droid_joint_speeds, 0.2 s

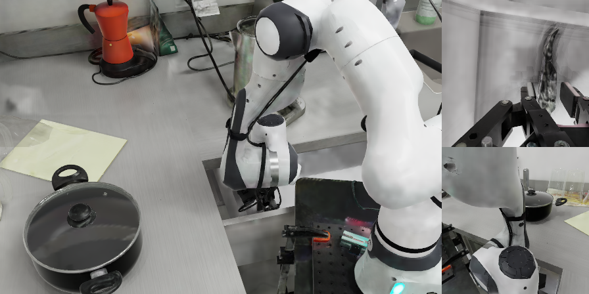R joints -51 58 4 -127 30 187 72, 257 -348 -159, 0 0 -100, 48 -88 0, 34. Camera 270 659 991, 8 -74 -67, -99 -11 0

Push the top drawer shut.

[0.06, -0.34, -0.02, -0.28, 0.05, -0.07, 0.01, 0.62]
